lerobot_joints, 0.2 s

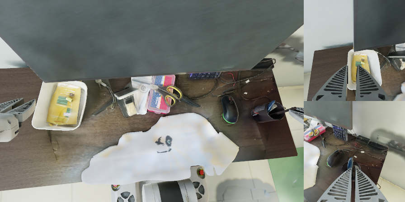R joints -135 -83 53 -97 62 -31 33, 500 -441 150, 57 34 -75, 50 -87 -1, 7. L joints -78 83 162 -100 -95 39 1, 588 438 205, 57 -12 -81, -19 -98 1, 25. Camera 398 158 772, 28 -14 -95, -11 -99 11
{"right_j1.pos": -134.7, "right_j2.pos": -82.8, "right_j3.pos": 52.5, "right_j4.pos": -97.1, "right_j5.pos": 61.6, "right_j6.pos": -30.7, "right_j7.pos": 32.7, "right_grip.pos": 6, "left_j1.pos": -78.3, "left_j2.pos": 82.8, "left_j3.pos": 162.1, "left_j4.pos": -99.8, "left_j5.pos": -95.1, "left_j6.pos": 39.2, "left_j7.pos": 1.2, "left_grip.pos": 21}

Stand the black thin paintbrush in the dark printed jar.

{"right_j1.pos": -134.1, "right_j2.pos": -82.8, "right_j3.pos": 51.6, "right_j4.pos": -96.9, "right_j5.pos": 61.1, "right_j6.pos": -29.7, "right_j7.pos": 32.7, "right_grip.pos": 2, "left_j1.pos": -78.3, "left_j2.pos": 82.8, "left_j3.pos": 162.1, "left_j4.pos": -99.8, "left_j5.pos": -95.1, "left_j6.pos": 39.2, "left_j7.pos": 1.2, "left_grip.pos": 22}
